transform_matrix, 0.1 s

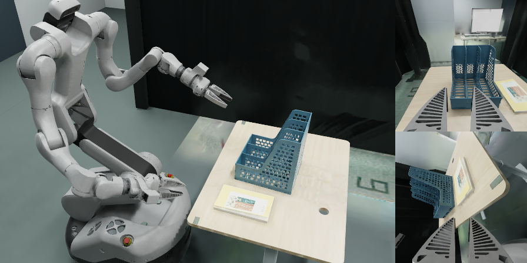R 400 -180 88, 61 67 -43, -15 -43 -89, 31. L 450 260 270, 91 -5 -42, -6 -100 -1, 56. Base. Camera 861 -1203 1136, -29 77 -56, 94 35 0
right matrix: 0.782 -0.150 0.605 0.400 -0.603 -0.428 0.673 -0.180 0.158 -0.891 -0.425 0.088; gripper: 0.031
left matrix: 0.417 -0.062 0.907 0.450 -0.031 -0.998 -0.054 0.260 0.909 -0.006 -0.418 0.270; gripper: 0.056
base: 0.000 0.000 0.000

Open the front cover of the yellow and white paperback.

right matrix: 0.782 -0.148 0.606 0.401 -0.602 -0.429 0.673 -0.180 0.160 -0.891 -0.424 0.088; gripper: 0.030
base: 0.010 -0.002 0.001
